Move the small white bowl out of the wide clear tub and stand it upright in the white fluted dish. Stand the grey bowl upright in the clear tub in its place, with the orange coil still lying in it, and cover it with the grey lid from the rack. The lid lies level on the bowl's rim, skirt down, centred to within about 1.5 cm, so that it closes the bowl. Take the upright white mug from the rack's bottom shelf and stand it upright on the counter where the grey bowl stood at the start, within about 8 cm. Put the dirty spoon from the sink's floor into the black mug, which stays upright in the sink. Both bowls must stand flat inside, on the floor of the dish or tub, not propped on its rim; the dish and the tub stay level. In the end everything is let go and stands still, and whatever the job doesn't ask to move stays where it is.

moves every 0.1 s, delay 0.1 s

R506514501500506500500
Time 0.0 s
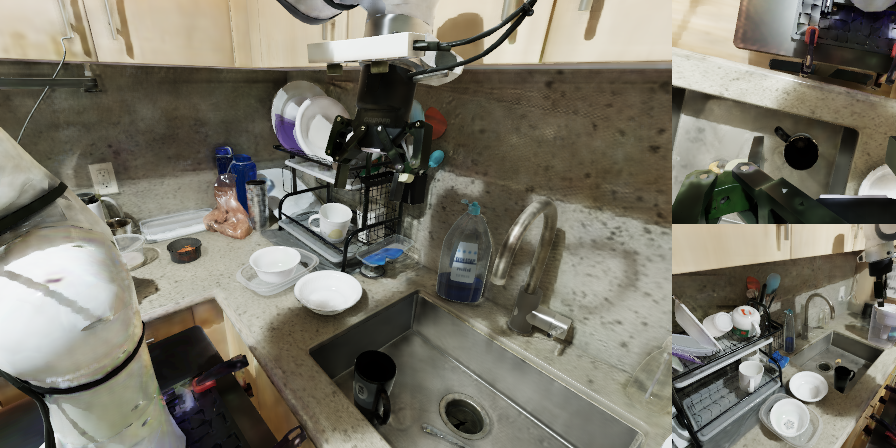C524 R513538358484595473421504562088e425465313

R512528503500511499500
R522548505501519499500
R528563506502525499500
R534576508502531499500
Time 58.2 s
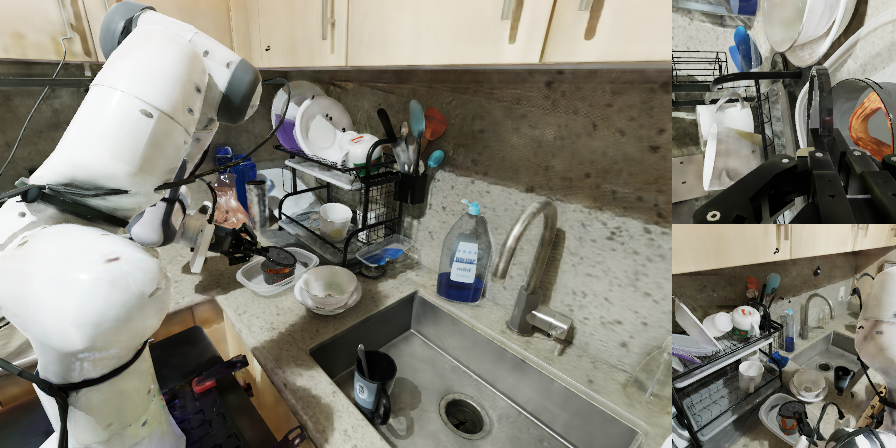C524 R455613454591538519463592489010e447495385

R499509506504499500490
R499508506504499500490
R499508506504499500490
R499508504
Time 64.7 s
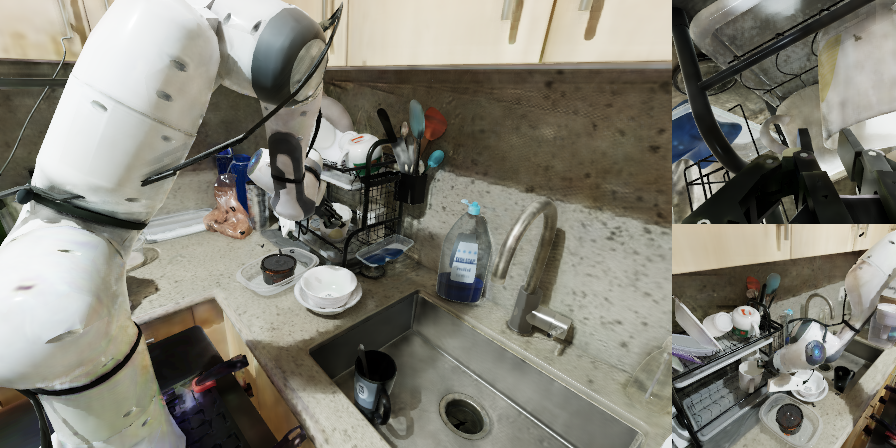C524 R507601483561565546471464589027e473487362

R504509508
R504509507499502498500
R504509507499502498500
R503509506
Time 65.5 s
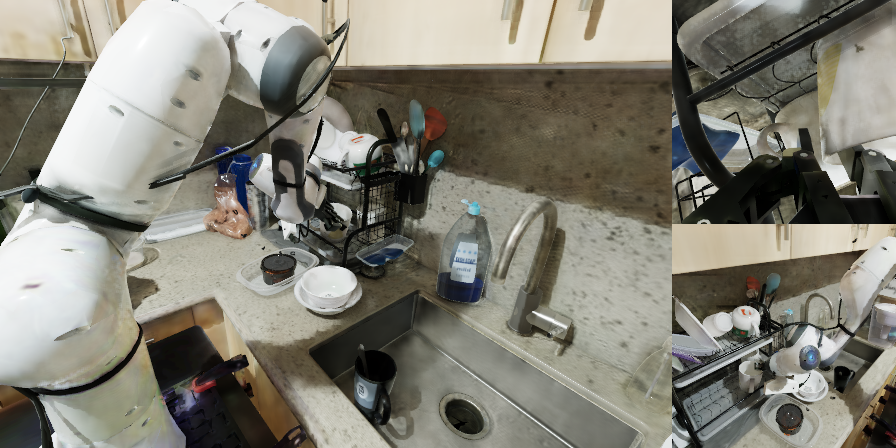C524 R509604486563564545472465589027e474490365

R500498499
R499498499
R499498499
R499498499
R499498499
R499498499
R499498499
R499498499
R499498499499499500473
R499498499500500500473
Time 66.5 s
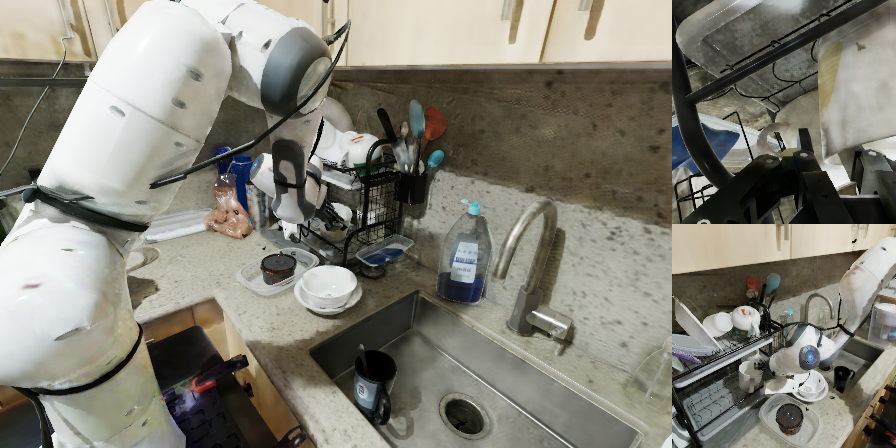C524 R509604486563564545472466589024e474491366

R499498499500500500476
R499499499500500500485
R499499498500500500491
R500500498500500500491
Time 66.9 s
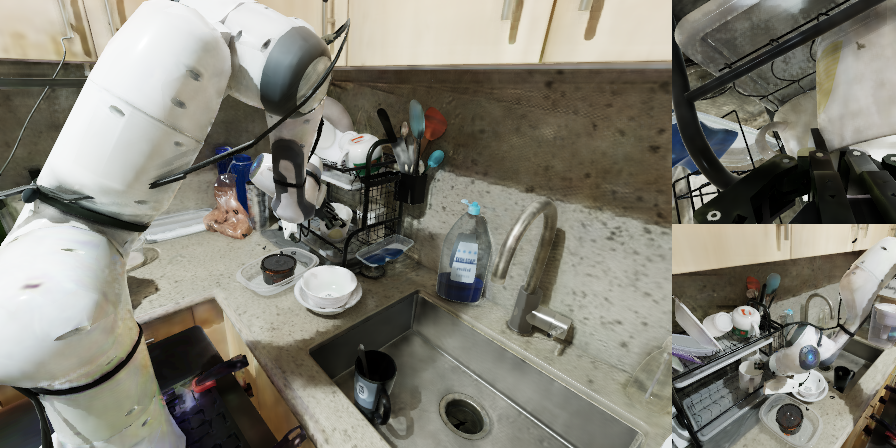C524 R509604486563564545471466589009e474490365

R500500498500500500491
R500500498
R498488497495500501491
R497476496490500502491
R494464493485501503491
R491456492482500503491
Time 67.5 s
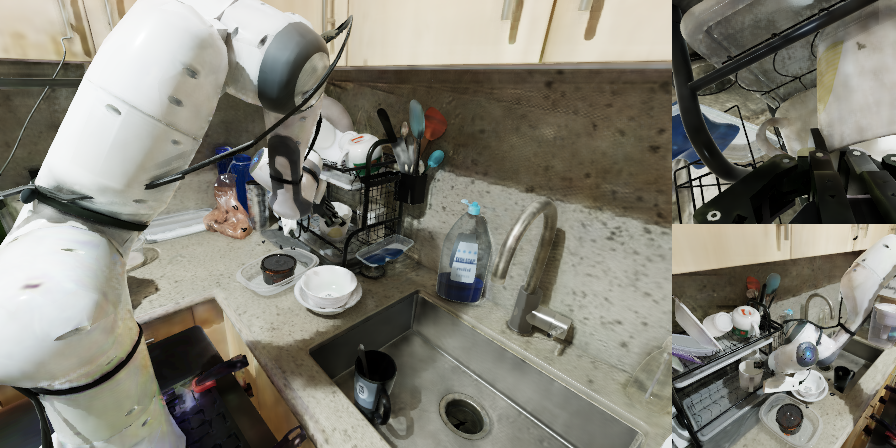C524 R508600485562568539472473592009e472488364

R472461482487500502491
R457468472492500501491
R440478461496499500491
R430483452497498499491
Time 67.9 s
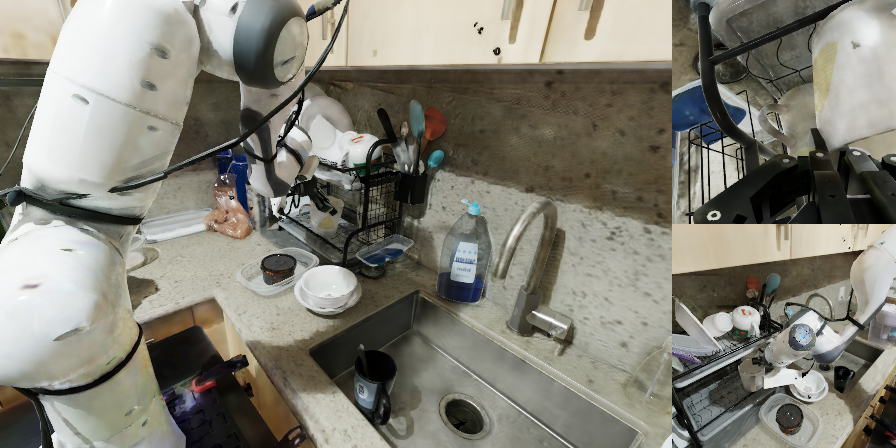C524 R493592479559574533469482594009e462479359

R423485461499491499491
R419486473501484499491
R416488492502474500491
R416491507503467500491
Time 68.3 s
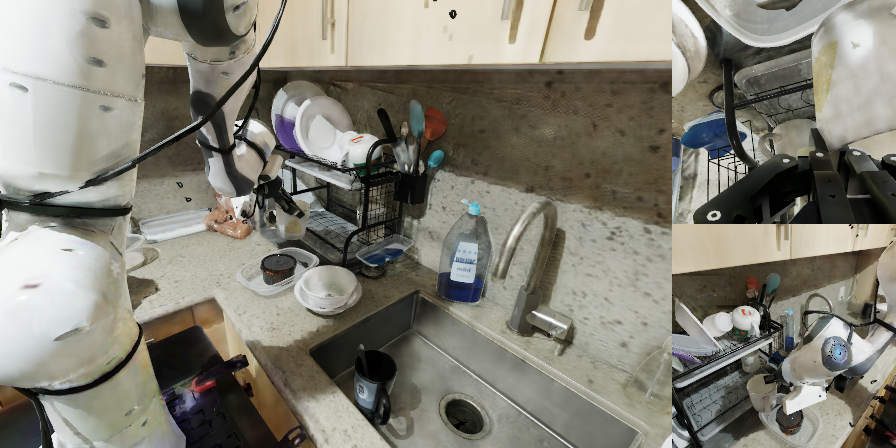C524 R470591471553575540455485588009e452473354

R415493519503462499491
R415495525502459500491
R413496529502458501491
R411497532502457501491
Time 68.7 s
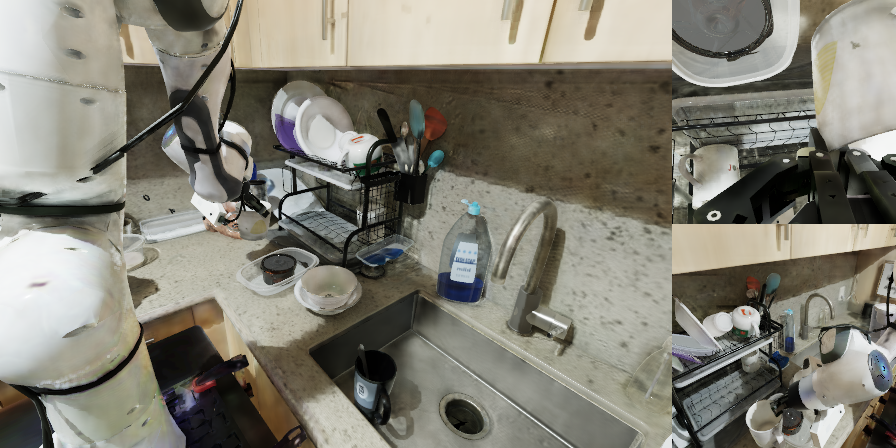C524 R444591474534574559424485563009e447472353

R409499536501457502491
R407501540501457503491
R409510542501461504491
R410519542502465505491
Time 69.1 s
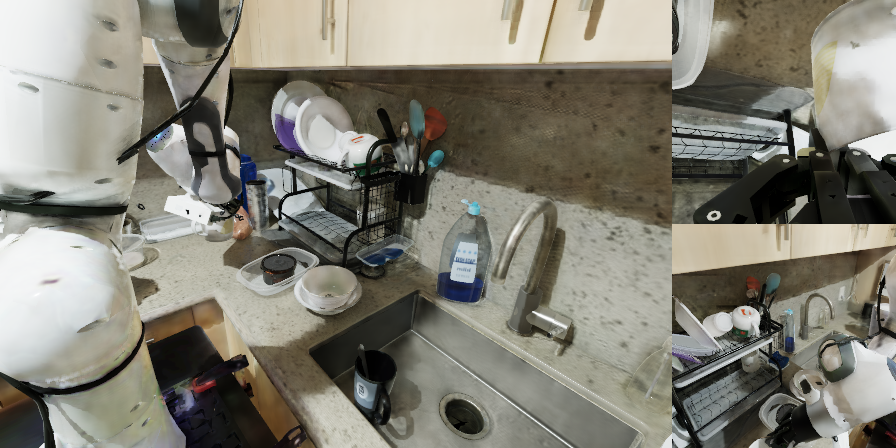C524 R418593479508574567404488525009e451476360

R420530540501473505491
R429536537501479506491
R447534533501486505491
R461529531501491504491
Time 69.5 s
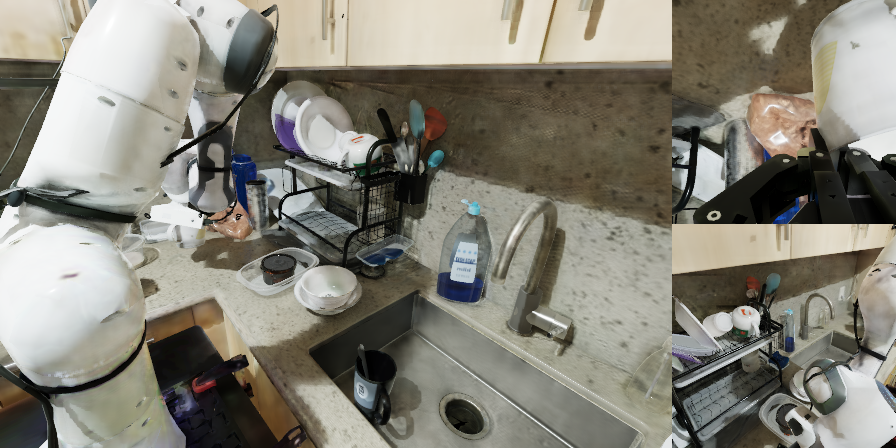C524 R396603484490575566401486501009e457486373

R477517527502495504491
R488506524502498503491
R495498521503499502491
R498494519503500501491
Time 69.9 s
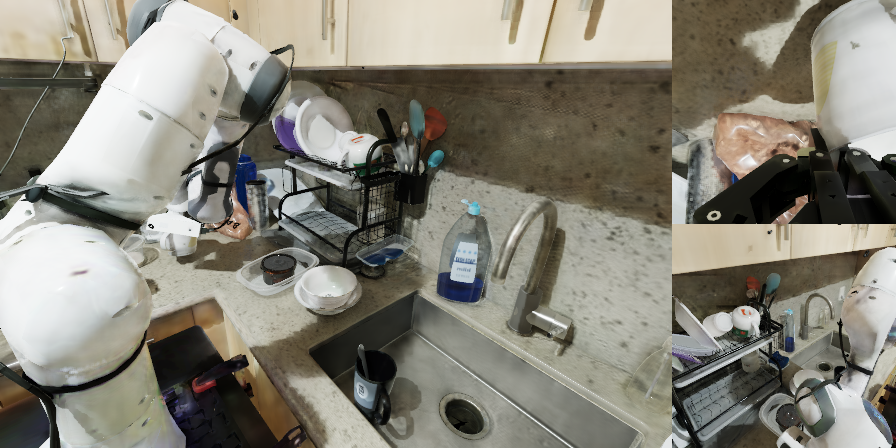C524 R391609486486575564401484496009e459494379

R498493517503500501491
R497494516503501502491
R497496513
R497499509
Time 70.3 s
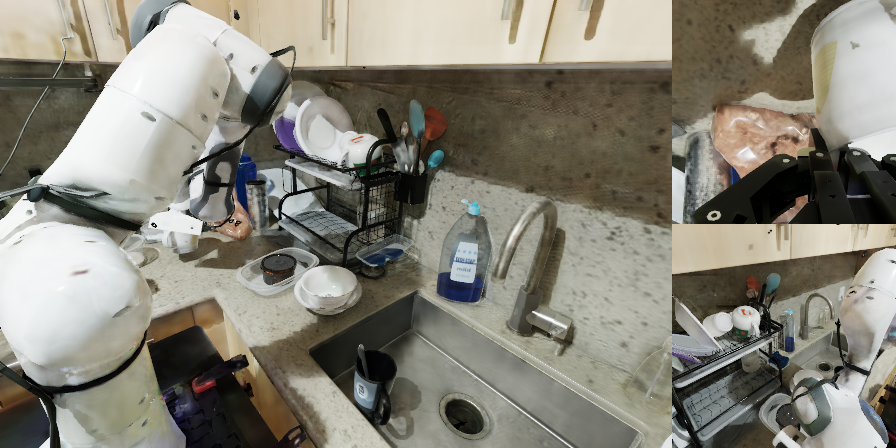C524 R391607489485574566401484496009e460495380

R498501504
R499501501
hold
hold
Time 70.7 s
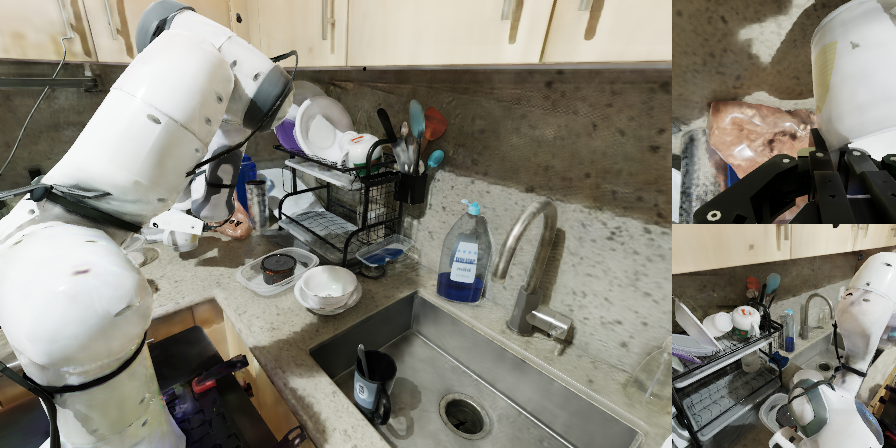C524 R390607491484573566402483496009e460496381

hold
R501498499
R501498499
R501498499
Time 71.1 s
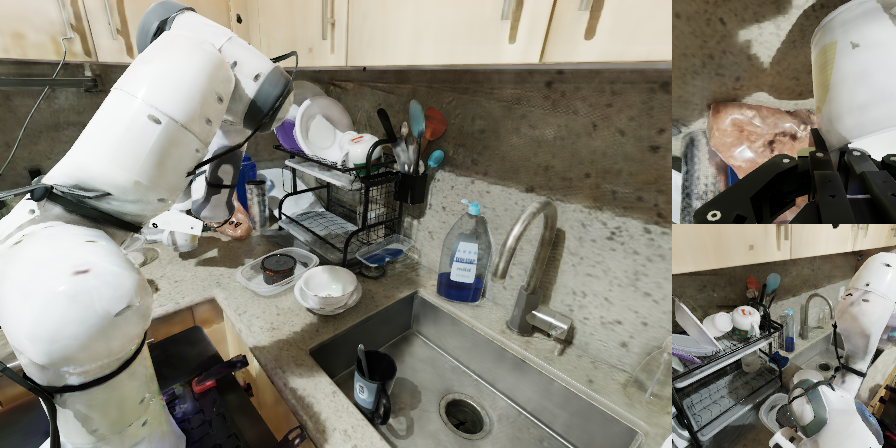C524 R390607491484573566402482497009e460496382

R501498499
R500498499
R500498499
R500508500502500498491
R500517501505500497491
R499523501505500497491
R496527499503500499491
R495526498
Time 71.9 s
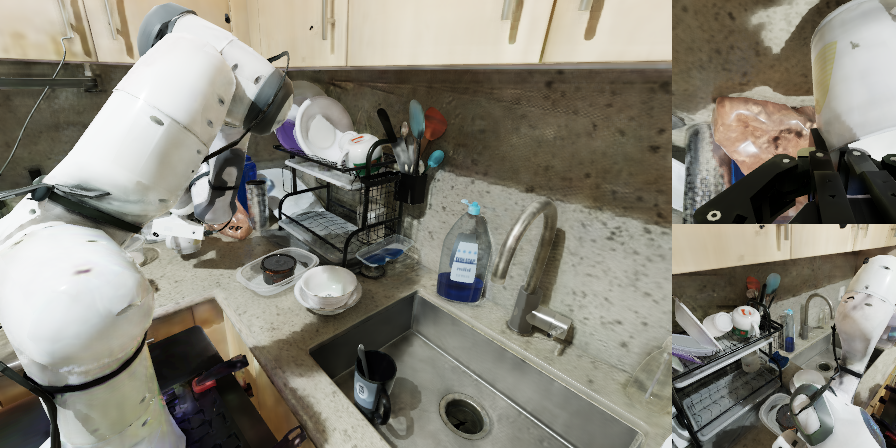C524 R391611492488570571401487496009e460498383

R495523498
R496516499
R496510500
R496505501
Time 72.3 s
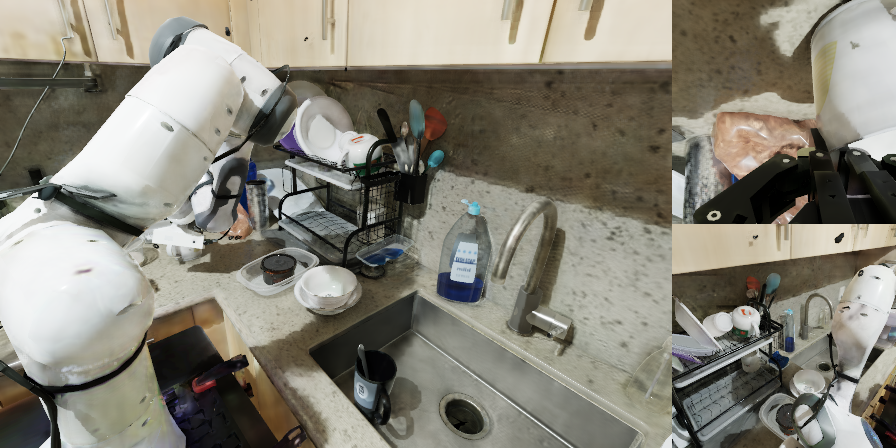C524 R391616491488570571401487496009e461501385

R497503501
R497503501
R498503500
R499502500
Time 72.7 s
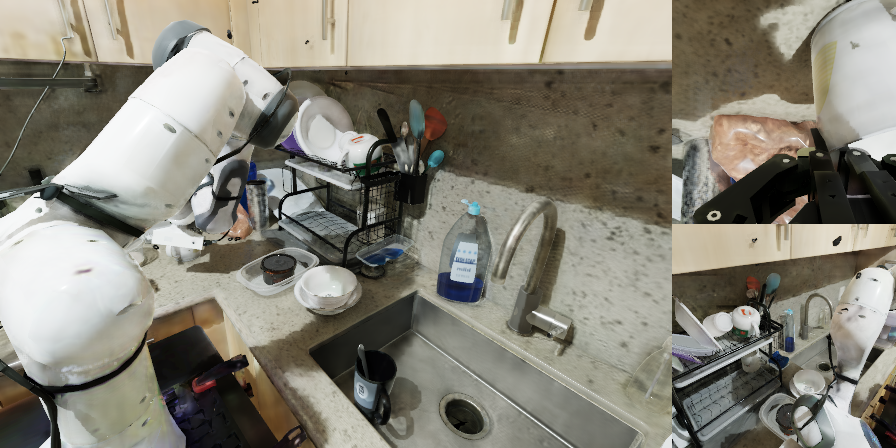C524 R390616491487570571401486496009e462502385

R500502499
R501502499
R502502498
R502502498
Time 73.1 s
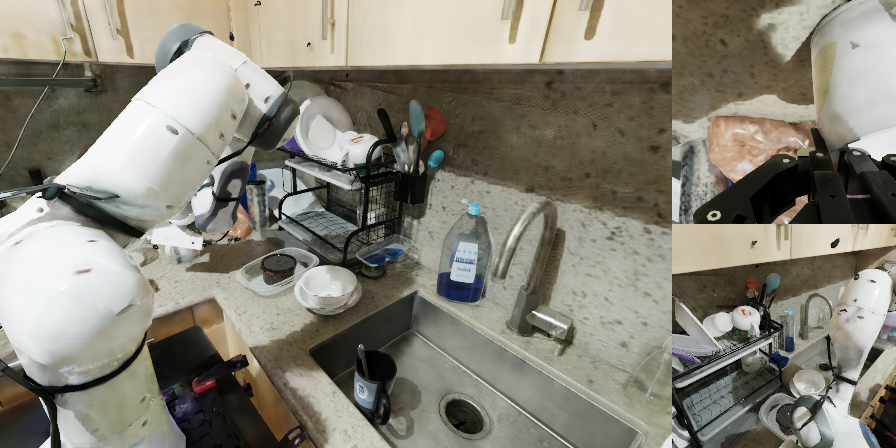C524 R389616492487569571401485496009e462503386

R501502498
R501502498
R501501498
R501501498
R501502498500499499521
R501502498500499499521
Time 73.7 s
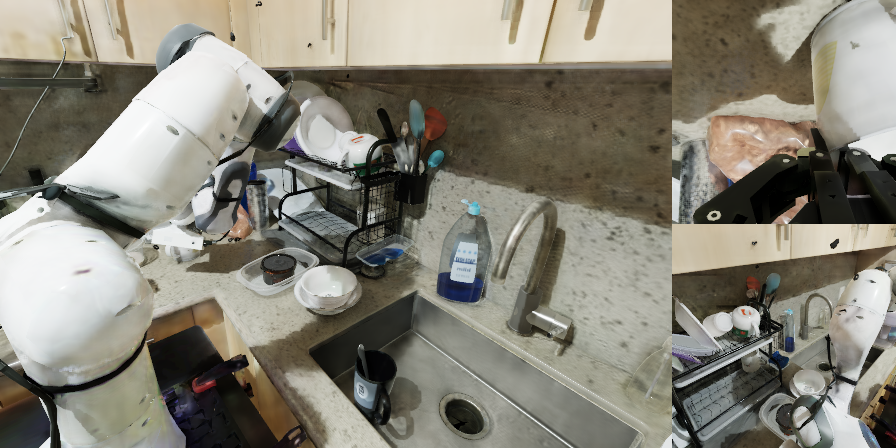C524 R389616492487569571401485496009e463503386

R501502498500500500521
R501502498500500500513
R500502498
R499501498
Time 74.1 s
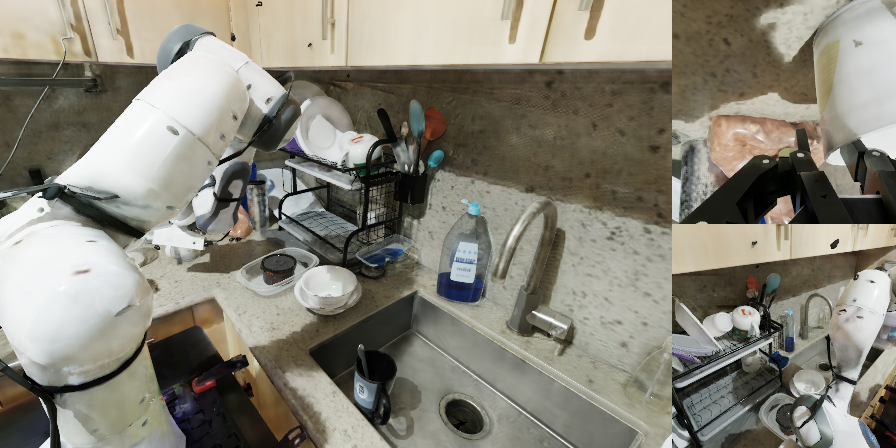C524 R390617491487569571401486495030e463503385

R500490494
R502480490
R505466482
R509457474
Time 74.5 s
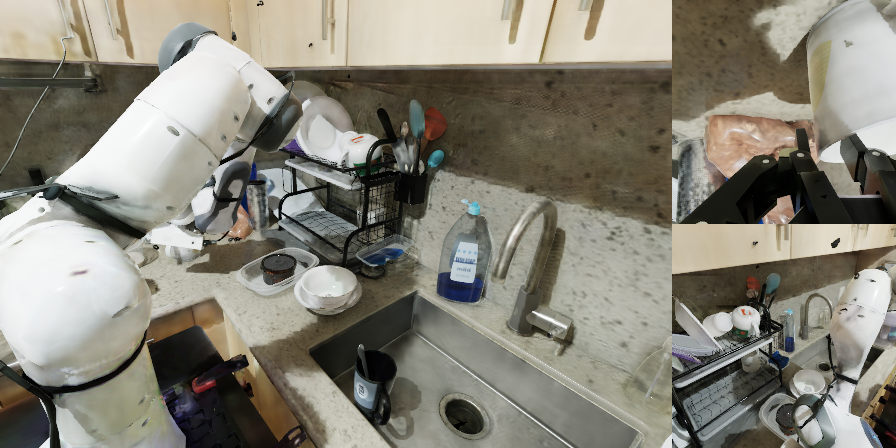C524 R389614490485569571401484495030e464501383

R512451466
R513449459
R513456461498501498500
R513464465498502498500
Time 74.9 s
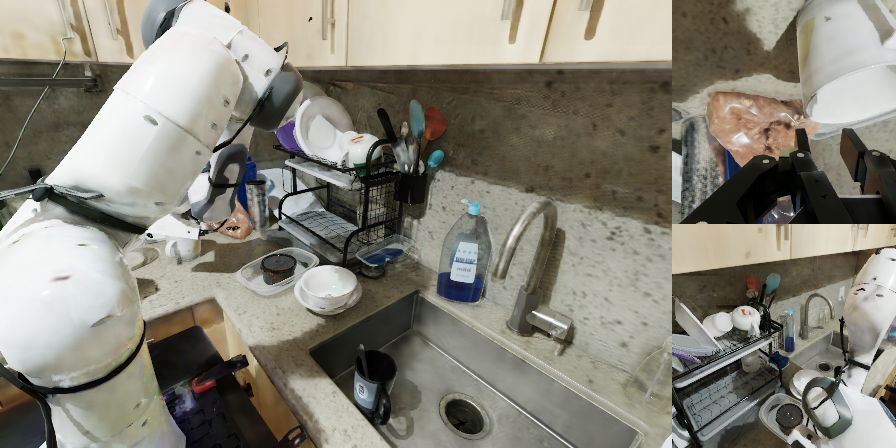C524 R390601483484568571401485493030e464492375

R511477475498503499500
R508486484498503499500
R505491490498503500500
R503493493498503501500
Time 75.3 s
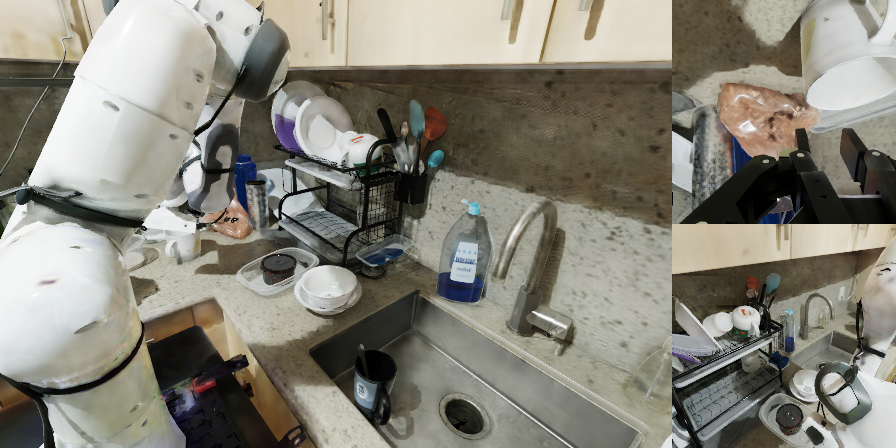C524 R392597478486569571401487493030e461484368

R502493495498502502500
R502493496498502502500
R503493497
R503495498
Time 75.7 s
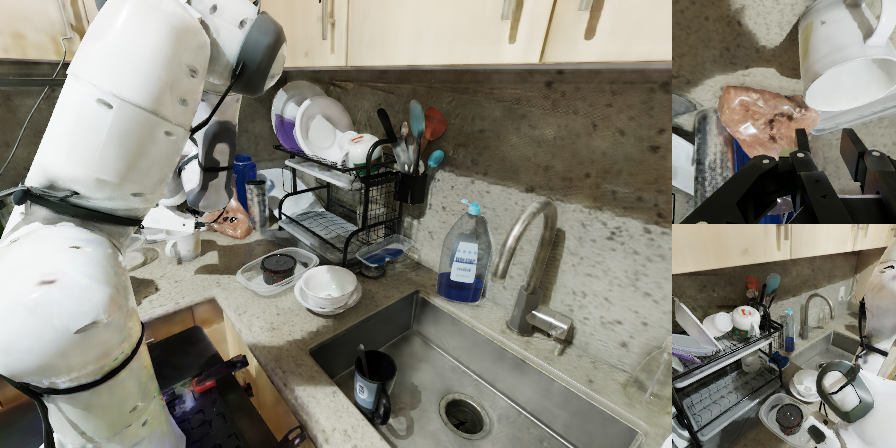C524 R392595477486570570401485495030e459482367

R503498499
hold
hold
R499502501
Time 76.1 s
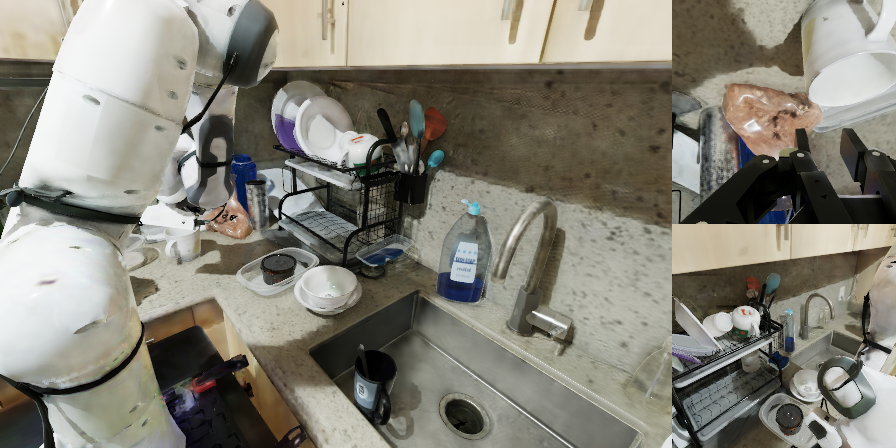C524 R394594476487570570401486496030e457481365

R497502501
R497502501
R497501501
R497501501
R498501502
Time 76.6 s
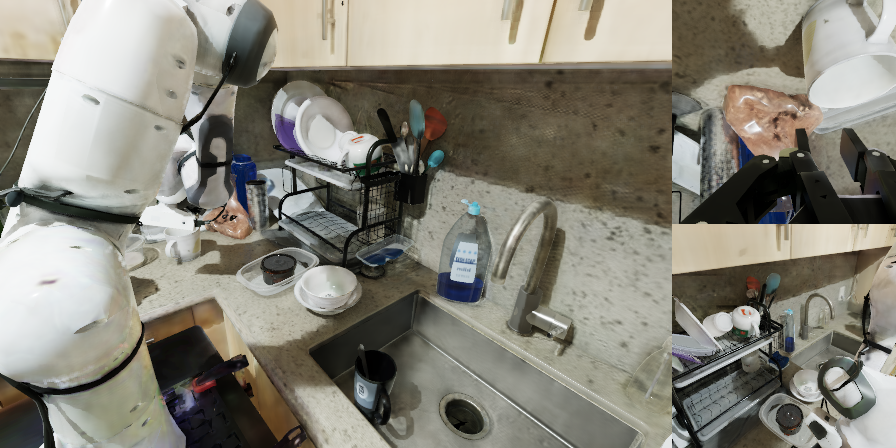C524 R393595476487570570401486495030e457481366

R499501502
R499501502
R500501502
R499500502
R499500502
R499500502
R500500502
hold
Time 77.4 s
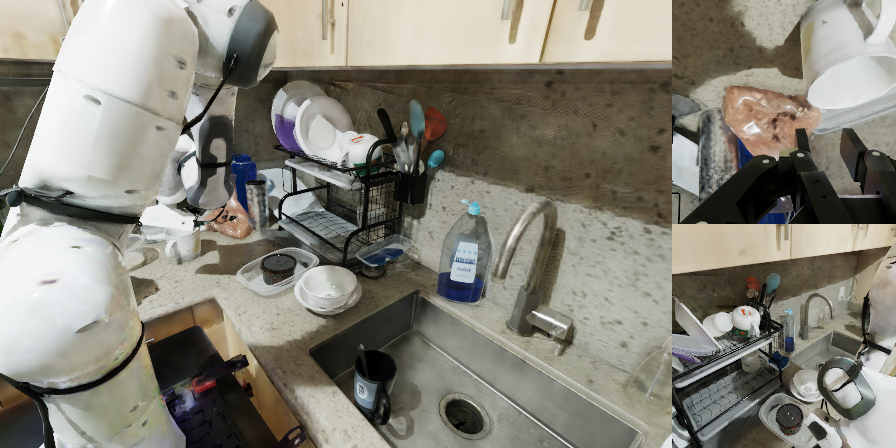C524 R393595476486570570401485495030e457481366

hold
hold
hold
hold
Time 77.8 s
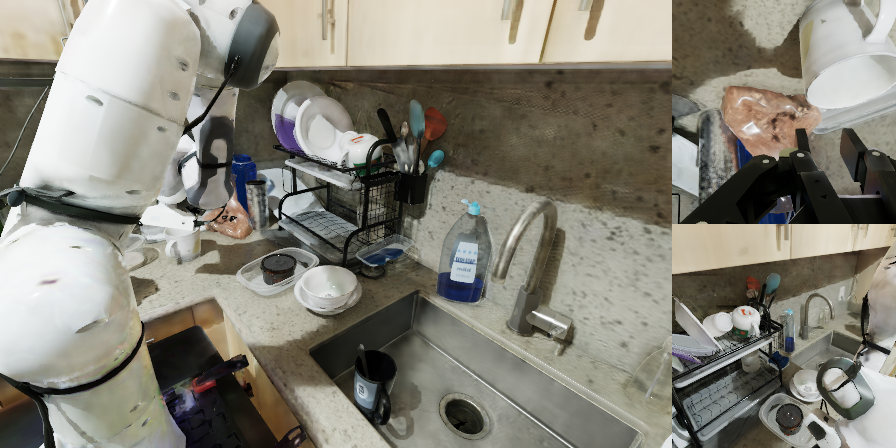C524 R393595476486570570401485496030e458482366

hold
hold
hold
hold
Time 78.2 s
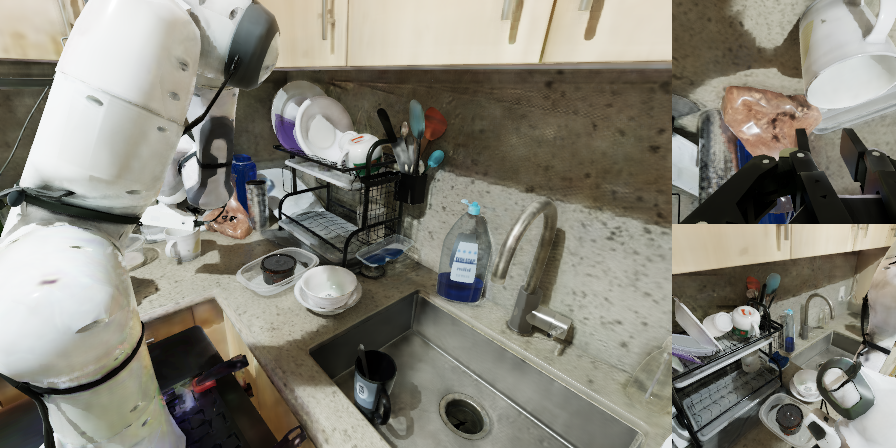C524 R393595476486570570401485496030e458482366

done
